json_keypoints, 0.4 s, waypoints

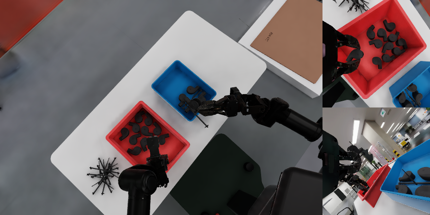R 422 -131 227, 69 72 -8, -54 44 -72, 4. L 422 143 63, 16 -13 -98, -62 -79 0, 41. Camera 401 112 1098, 16 -16 -97, -75 -66 -2
{"right": {"points": [339.4, -217.9, 236.5, 428.3, -136.5, 235.0, 415.5, -126.2, 218.1]}, "left": {"points": [402.4, 158.7, 180.0, 403.2, 119.3, 62.6, 441.0, 167.5, 62.7]}}

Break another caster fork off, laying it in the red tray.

{"right": {"points": [339.4, -218.0, 236.5, 427.4, -135.8, 233.8, 416.6, -127.1, 219.4]}, "left": {"points": [400.8, 159.0, 146.1, 404.4, 123.8, 28.8, 435.4, 163.4, 28.6]}}
